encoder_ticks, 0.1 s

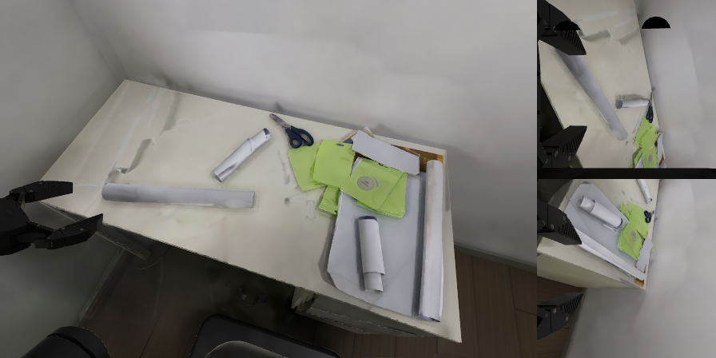R joints 26 -27 -72 -151 1 80 95, 278 -453 202, 71 33 -63, 38 -92 -6, 77. L joints 38 26 80 -146 26 66 -73, 267 447 191, 74 -32 -60, -38 -92 2, 108. Camera 143 28 701, 48 14 -87, 29 -96 0
2346,1743,1231,333,2055,2953,3125,77,2477,2340,2959,384,2344,2799,1217,108

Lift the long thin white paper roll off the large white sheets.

2336,1642,1289,394,1976,3007,3064,74,2477,2340,2959,384,2344,2799,1217,108
